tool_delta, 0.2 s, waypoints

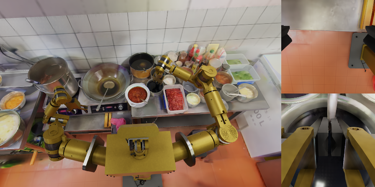R 135 1099 775, 6 93 37, 88 12 -46, 3. L -522 1152 513, 1 100 2, 100 -1 8, 91. Camera 1428, -1 85 52, 100 2 0

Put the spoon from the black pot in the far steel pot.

R501500498500500500497 L500500500500500500500
